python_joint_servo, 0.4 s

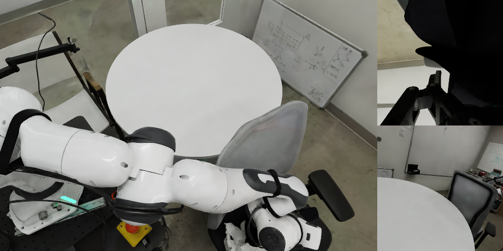R joints -51 89 13 -47 59 163 -93, 602 -583 -8, 67 -16 -73, 26 97 2, 61. Camera 155 -453 937, 34 41 -85, 76 -65 0
arm.servo_j([-0.897, 1.559, 0.219, -0.825, 1.037, 2.843, -1.626])
arm.gripper.move(0.061)

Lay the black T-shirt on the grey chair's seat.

arm.servo_j([-0.897, 1.634, 0.219, -0.714, 1.020, 2.829, -1.622])
arm.gripper.move(0.084)
